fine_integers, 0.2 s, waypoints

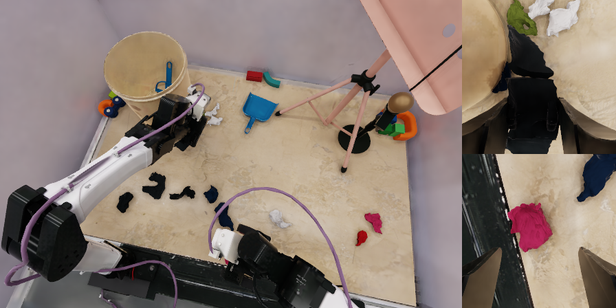R 94 -36 88, 3 57 -82, 98 -19 -9, 81. L 433 199 92, 65 -11 -75, -33 -93 -14, 48. Camera 150 5 751, 32 7 -94, 19 -98 0
9399,-3647,8753,-20585,-16532,-5497,8069,43264,19920,9196,-28732,5638,-11013,4754

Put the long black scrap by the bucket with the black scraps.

8722,-3963,8204,-20139,-16700,-5330,8160,38606,22085,9516,-28585,11587,-10664,318
